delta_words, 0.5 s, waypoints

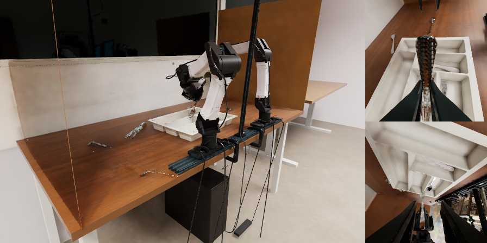R 194 228 1320, -36 83 -43, 87 13 -47, 39. L 80 252 1160, 34 57 75, 84 17 -52, 12. Camera 428, 0 31 95, 100 0 0

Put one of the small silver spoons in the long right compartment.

R right 60 down 47 away 97 tipaway 17 cw 10 tipright 18 open 1 L left 36 down 35 away 20 tipnear 30 cw 3 tipleft 19 close 12
